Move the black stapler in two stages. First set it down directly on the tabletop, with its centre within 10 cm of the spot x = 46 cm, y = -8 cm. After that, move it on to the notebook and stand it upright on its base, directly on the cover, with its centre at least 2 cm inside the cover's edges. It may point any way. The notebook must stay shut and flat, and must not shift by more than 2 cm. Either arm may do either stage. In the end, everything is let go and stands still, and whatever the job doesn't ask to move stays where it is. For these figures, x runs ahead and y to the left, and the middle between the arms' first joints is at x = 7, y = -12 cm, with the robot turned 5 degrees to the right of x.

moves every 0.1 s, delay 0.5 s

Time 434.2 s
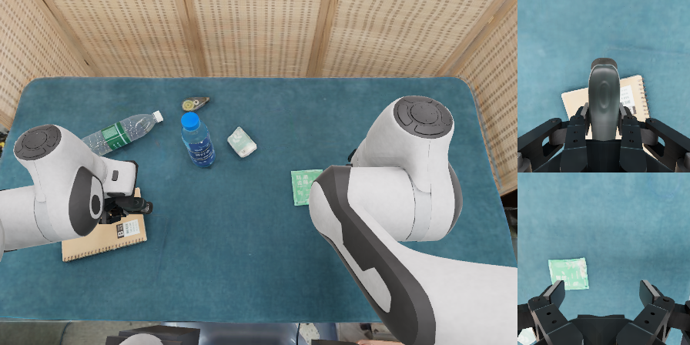C568 R548669304500600501500501400085e551548200 L410694306501600500501500400029e428549228

L497527500
L499520501
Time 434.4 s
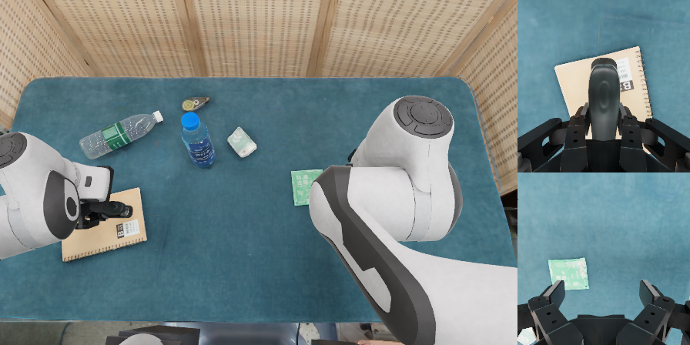C568 R548669304500600501500501400085e551548200 L400696304501600502502502400029e426549230

L501514502
L502508502
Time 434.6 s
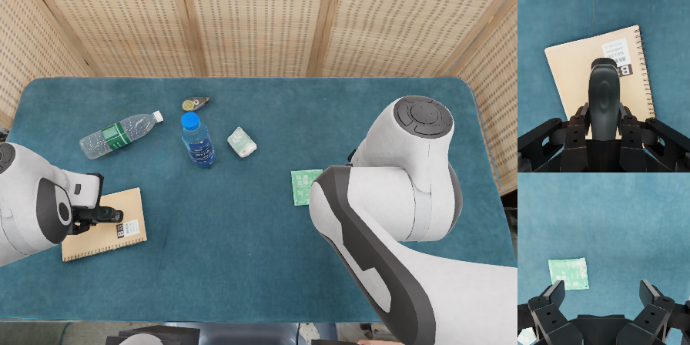C568 R548669304500600501500501400085e551548200 L396702302500600502501502400029e424550236

L503504502
L502501501
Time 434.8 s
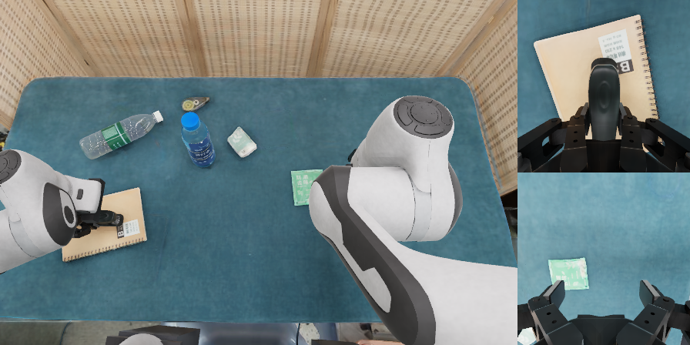C568 R548669304500600501500501400085e551548200 L395706302499600501501501400029e423552241

L502500501
L502500501
